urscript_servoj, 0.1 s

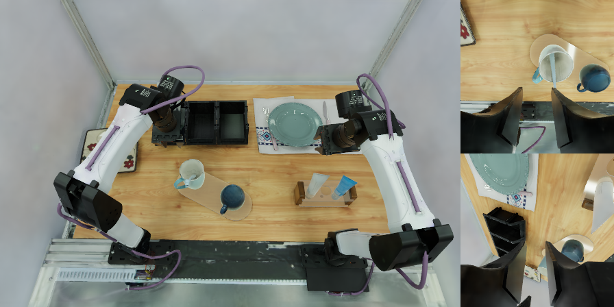R joints 10 73 82 -75 6 94, 272 -240 256, 42 -4 -91, -91 -10 -41, 25. L joints -23 89 96 -77 -8 -22, 281 197 237, 34 0 -94, 1 -100 0, 40. Camera -172 10 947, 51 2 -86, 2 -100 -1
servoj([0.1690, 1.2750, 1.4373, -1.3025, 0.0992, 1.6353]) # right
rq_move(180) # right
servoj([-0.4070, 1.5538, 1.6692, -1.3504, -0.1442, -0.3851]) # left
rq_move(134) # left

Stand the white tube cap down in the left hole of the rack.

halt
